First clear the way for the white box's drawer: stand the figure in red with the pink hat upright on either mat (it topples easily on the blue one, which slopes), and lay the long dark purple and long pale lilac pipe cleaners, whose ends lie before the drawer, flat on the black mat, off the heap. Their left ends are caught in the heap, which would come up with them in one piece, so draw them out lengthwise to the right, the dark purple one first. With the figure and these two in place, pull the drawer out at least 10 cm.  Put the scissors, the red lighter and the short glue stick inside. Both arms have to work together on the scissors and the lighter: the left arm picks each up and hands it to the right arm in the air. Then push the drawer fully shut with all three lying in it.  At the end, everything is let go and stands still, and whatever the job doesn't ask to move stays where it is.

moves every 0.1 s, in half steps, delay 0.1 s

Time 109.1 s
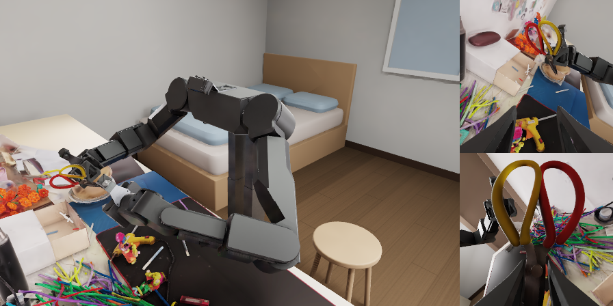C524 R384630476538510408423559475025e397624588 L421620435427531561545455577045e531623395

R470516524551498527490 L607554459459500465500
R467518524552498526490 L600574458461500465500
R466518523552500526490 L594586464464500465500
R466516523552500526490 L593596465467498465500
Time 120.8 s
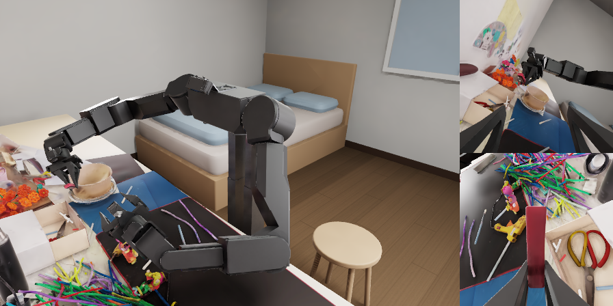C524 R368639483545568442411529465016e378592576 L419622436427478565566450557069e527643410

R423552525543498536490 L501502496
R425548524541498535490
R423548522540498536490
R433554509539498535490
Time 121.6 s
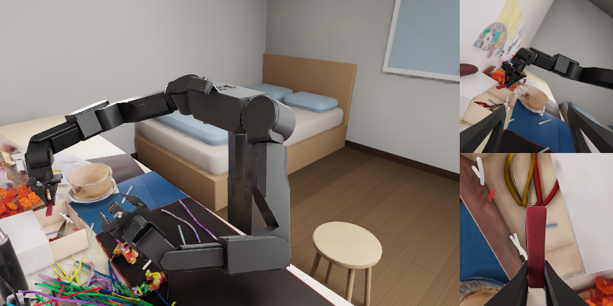C524 R344658488504599490406500467016e373590558 L419622436427478565566450557069e528643410

R489508506
R493502505
R495502506
R496504504
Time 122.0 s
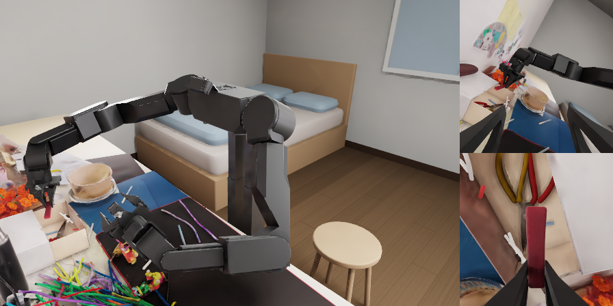C524 R343660488502600493406499467016e373591556 L419622436427478565566450557069e528643410

R496504504
R496502504
hold
hold
hold
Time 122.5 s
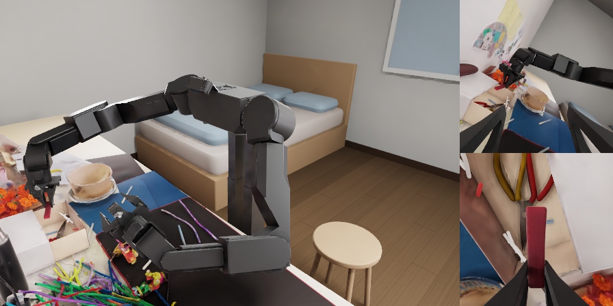C524 R342660488502600494405500468016e373591555 L419622436427478565566450557069e528643410

R500514500
R500526500
R503556500
R506580503
R512590508503500494490
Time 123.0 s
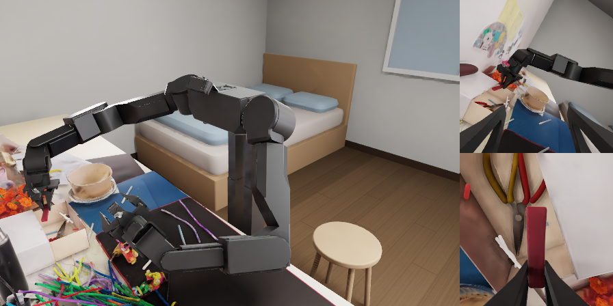C524 R340664487499600492405497468016e373592554 L419622436427478565566450557069e528643410

R509580511
R502550510
R505534510
R506522508
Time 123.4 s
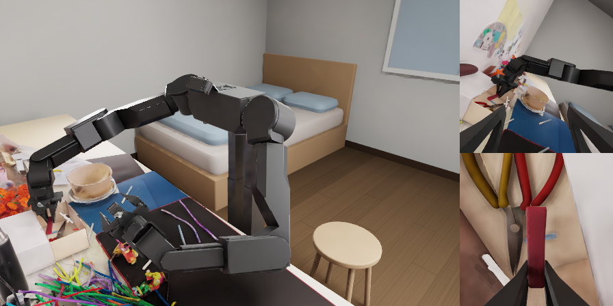C524 R341675487501600492405498468016e374597550 L419622436427478565566450557069e528643410

R509518508
R510516507501500499514
R509514505501500499513
R509512508501500499512
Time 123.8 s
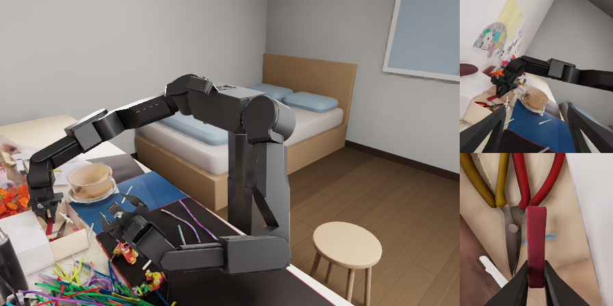C524 R341676487501600492405498468021e374597550 L419622436427478565566450557069e528643410

R507512507
R507510507
R503504503
hold
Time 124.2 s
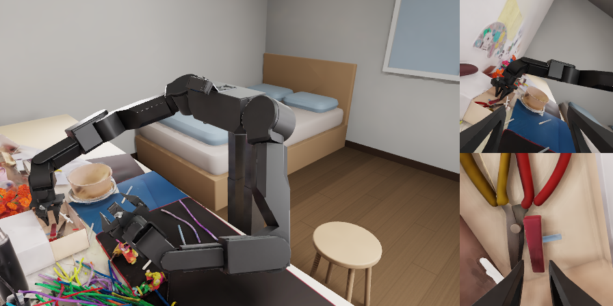C524 R342678488502600493405499468027e374598550 L419622436427478565566450557069e528643410

R500484500
R500470500
R503440497497502500500
R497416506496506502500
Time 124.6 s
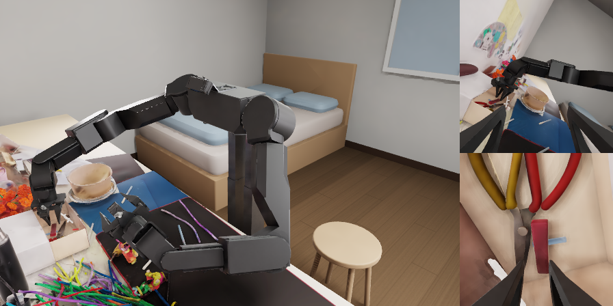C524 R344677488503600495405501468027e374598552 L419622436427478565566450557069e528643410

R503410506483516507500
R516418503474526511500
R543444512469530510500
R566470516465534509500
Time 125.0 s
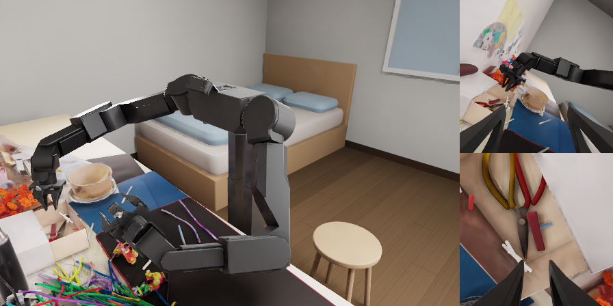C524 R344662489495598483401493486027e375594565 L419622436427478565566450557069e528643410

R576478514464534508500e541518607
R576472514462532509500e542514594
R573480509461534511500
R574490513464536510500
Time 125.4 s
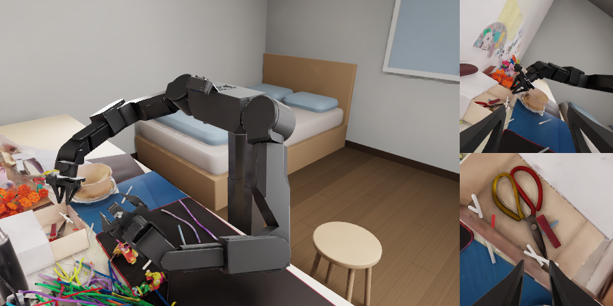C524 R354658492479590461403486520027e382597584 L419622436427478565566450557069e528643410

R578506511465536509500
R583514507465534509500
R574524505465534506500
R565530499463536505500
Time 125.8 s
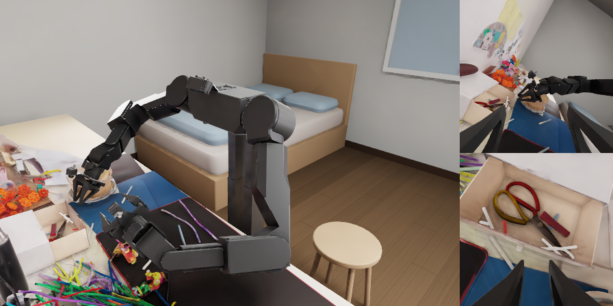C524 R365660495457575450416487552027e388603592 L419622436427478565566450557069e528643410

R544544483466534505508
R527558476469528502508
R500548482479524503508
R484544497492520500500e532558488
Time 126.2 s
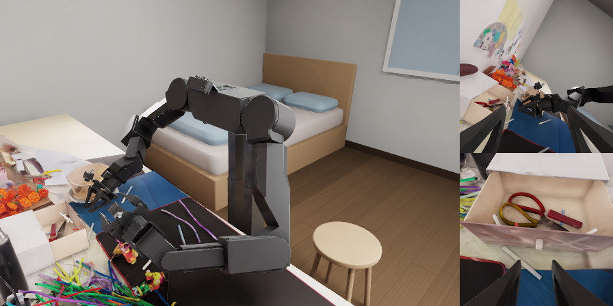C524 R373667492442559444430498571035e395619590 L419622436427478565566450557069e528643410

R483522501496510502500e520530496
R489510501
R492504503
R492502503
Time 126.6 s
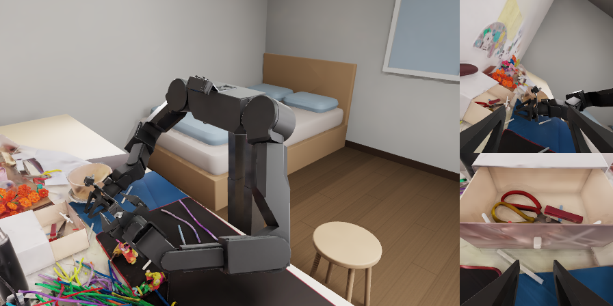C524 R371671492438557446434500575037e398625589 L419622436427478565566450557069e528643410

R492502503
R493504502
R496504502
hold
hold
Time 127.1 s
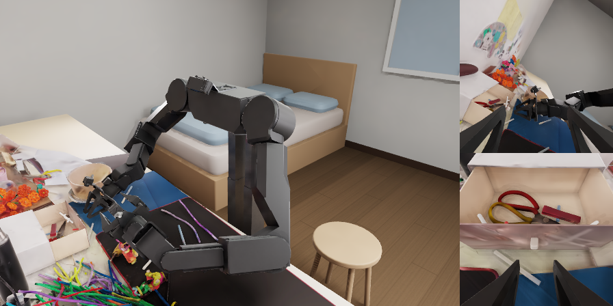C524 R370671493438557447435499576037e398625589 L419622436427478565566450557069e528643410

hold
R494502492
R488504486
R475508474
R463506464
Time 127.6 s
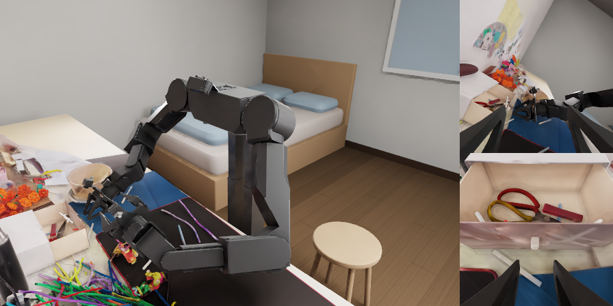C524 R370673491438558447435500576037e398626587 L419622436427478565566450557069e528643410

R451504456
R447504455
R439502451
R435498450
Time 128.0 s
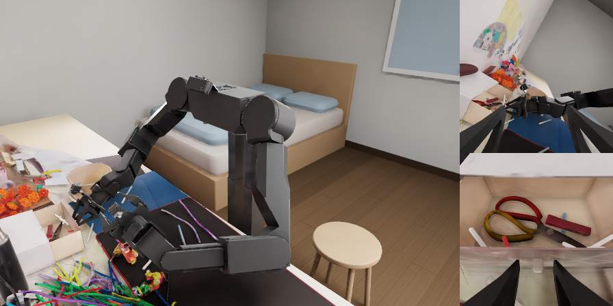C524 R361674483438557446435500576037e396628580 L419622436427478565566450557069e528643410

R435498450
R437498451
R442498456
R448498462e491506459
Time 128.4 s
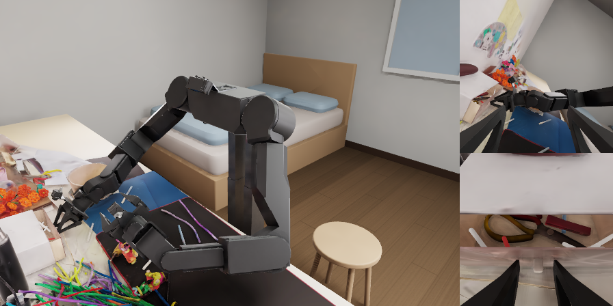C524 R350674473438557446435500576037e393629571 L419622436427478565566450557069e528643410

R462498474e496506469
R469498480
R474490487
R478488488
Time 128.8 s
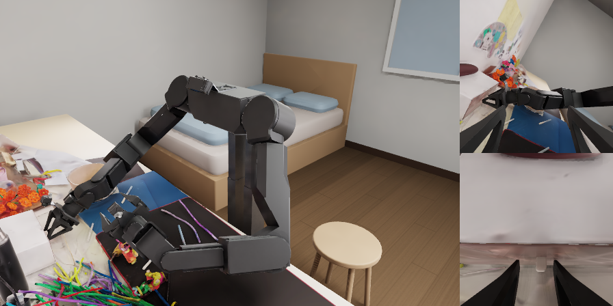C524 R345676468439558447434500575037e392630565 L419622436427478565566450557069e528643410

R485488492
R488488495
R494486500
R500484506
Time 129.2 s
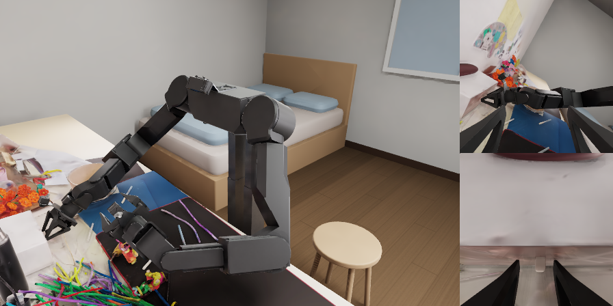C524 R344676468438558447435500576037e391630565 L419622436427478565566450557069e528643410

R517478518
R534474525
R545466540500498500510
R549460547500498500510
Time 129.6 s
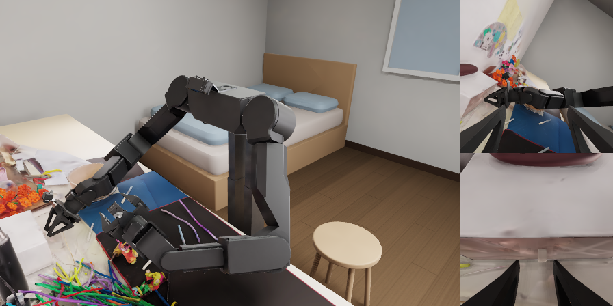C524 R348673471438558447436501577039e392629568 L419622436427478565566450557069e528643410

R547446540499496504516
R546446533499496504511
R535458524499496501510
R525470517499496501505
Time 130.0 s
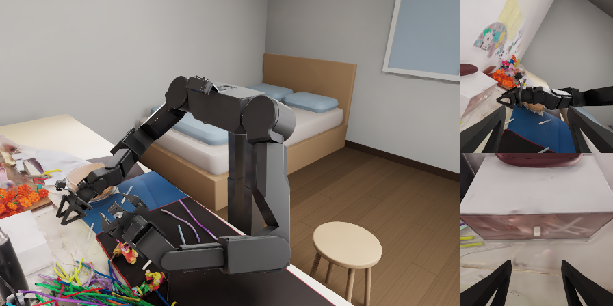C524 R356666478438558448436500577057e393627576 L419622436427478565566450557069e528643410

R511482512
R503490508
R499494507
R499494507
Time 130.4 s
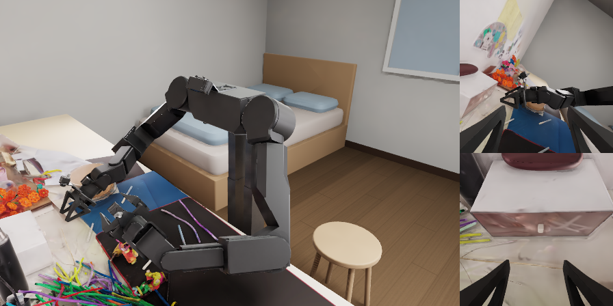C524 R358664479438558446435501576060e393626578 L419622436427478565566450557069e528643410

R499494507
R499494507
R499496507
hold
hold
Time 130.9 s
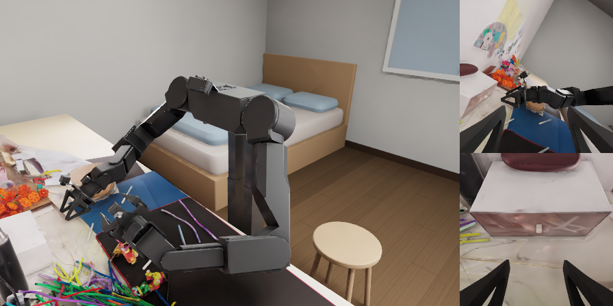C524 R358663480438558447435500576060e393625578 L419622436427478565566450557069e528643410

hold
hold
hold
hold
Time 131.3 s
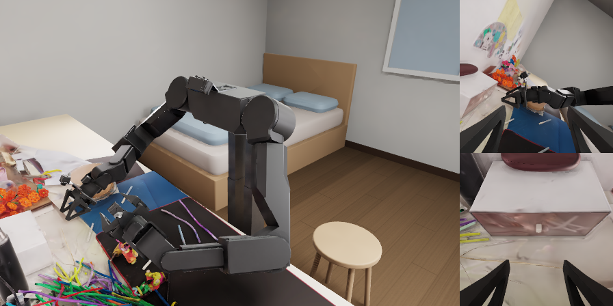C524 R358663480438557447435500576060e393625578 L419622436427478565566450557069e528643410

hold
hold
hold
hold
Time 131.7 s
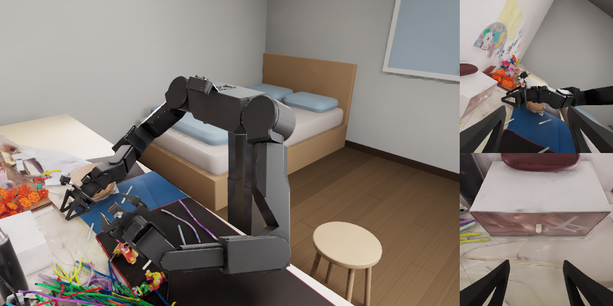C524 R358663480438557447435500576060e393625578 L419622436427478565566450557069e528643410

hold
hold
hold
hold
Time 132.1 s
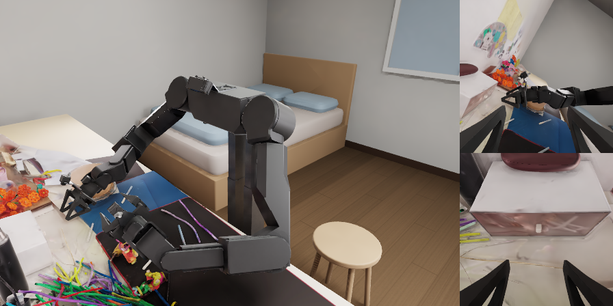C524 R358663480438557447435500576060e393625578 L419622436427478565566450557069e528643410

done
